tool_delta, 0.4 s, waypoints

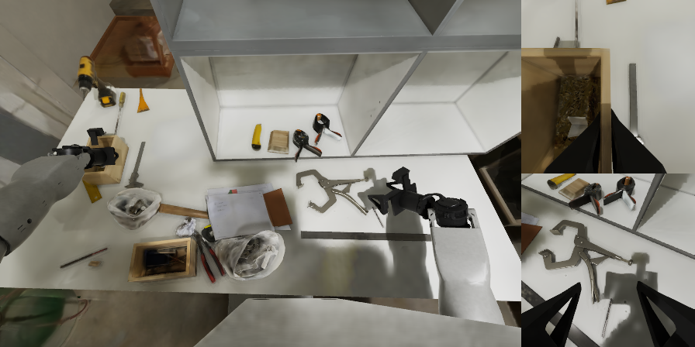R 415 683 290, -35 71 60, 87 0 50, 85. L -591 732 467, -3 82 57, 100 -1 7, 11. Base. Head 0 62. Camera 798, 0 88 47, 100 0 0

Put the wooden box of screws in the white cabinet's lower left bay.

R500500500500500500501 L508500489500500500489 B500500500
